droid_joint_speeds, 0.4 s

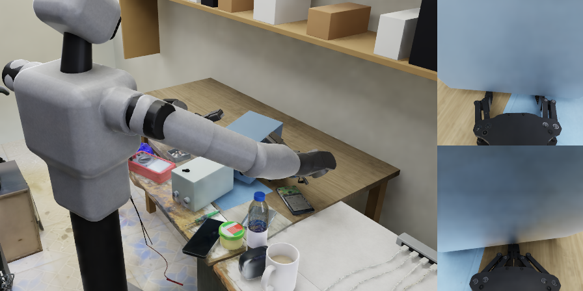R joints 55 36 -70 -29 35 -32 62, 551 -244 13, 31 78 -54, 94 -19 27, 0. L joints -53 6 57 -34 -17 -3 -54, 548 -93 23, 13 -84 -53, -99 -9 -10, 72. Camera -657 -843 831, 74 49 -47, 56 -83 1

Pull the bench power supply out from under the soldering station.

[0.04, 0.00, 0.01, 0.08, 0.03, -0.03, 0.09, 1.00, -0.05, 0.10, 0.09, -0.25, 0.10, 0.33, 0.01, 0.00]
